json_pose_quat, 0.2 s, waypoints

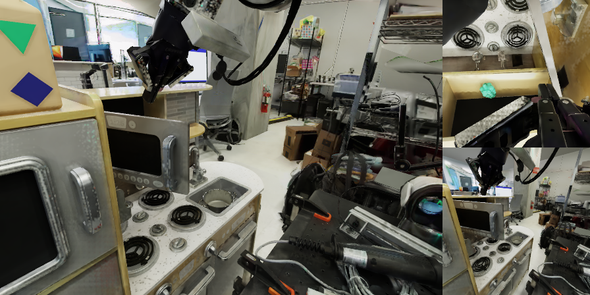R 584 179 446, 49 14 -86, -11 99 10, 0. Camera 202 413 511, 59 -72 -36, -76 -65 5
{"arm": {"position": [0.584, 0.179, 0.446], "rotation": [0.257, -0.042, 0.964, 0.064], "gripper": 0.000}}

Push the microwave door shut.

{"arm": {"position": [0.548, 0.210, 0.444], "rotation": [0.262, -0.046, 0.963, 0.035]}}
